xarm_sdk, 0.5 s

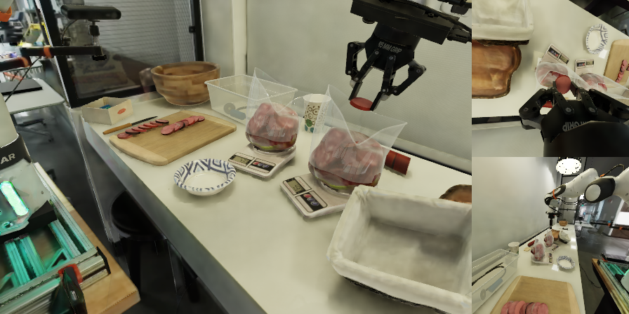R 567 -414 231, -7 26 -96, -12 96 27, 41. Camera 1 -667 416, 59 66 -47, 73 -68 -3
arm.set_servo_cartesian([567.5, -413.9, 231.0, 164.6, -2.2, -172.4])
arm.set_gripper_position(398)

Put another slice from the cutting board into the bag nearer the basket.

arm.set_servo_cartesian([576.8, -398.3, 168.7, 163.8, -0.4, -172.3])
arm.set_gripper_position(10)
